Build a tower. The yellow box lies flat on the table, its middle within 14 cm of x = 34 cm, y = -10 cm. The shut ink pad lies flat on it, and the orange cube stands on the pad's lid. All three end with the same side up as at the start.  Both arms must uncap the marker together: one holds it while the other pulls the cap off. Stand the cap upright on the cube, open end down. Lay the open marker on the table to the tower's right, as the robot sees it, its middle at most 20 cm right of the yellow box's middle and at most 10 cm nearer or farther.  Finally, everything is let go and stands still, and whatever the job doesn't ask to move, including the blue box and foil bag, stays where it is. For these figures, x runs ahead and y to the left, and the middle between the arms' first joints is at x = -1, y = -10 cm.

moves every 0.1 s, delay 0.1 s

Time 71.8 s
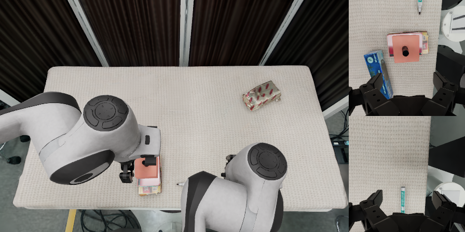C568 R542683267502600499499499400084e521575158 L461665281498600496500496400085e380573204

R499501493e494514488 L466493486502500497500e475529455
R498501493e492515488 L479496490
R499500495 L488497495503501502500
R502498497 L491496498503501503500
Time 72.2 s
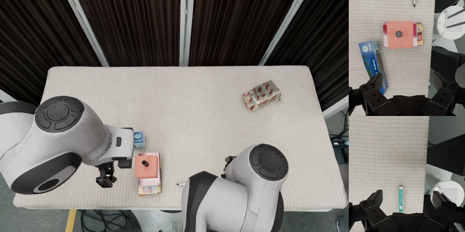C568 R541684265500600498500498400084e521576158 L456665278502600496501496400085e374579196

R504497499 L491496501503501503500
R503497500 L491495502503501503500
R502499501 L490496502503501503500
L491496502503500503500
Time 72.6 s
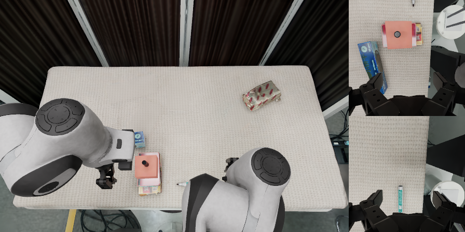C568 R542683265501600500500500400084e519579155 L456665278501600496500496400085e374579195

L492496501
L495497501
L497499500
hold
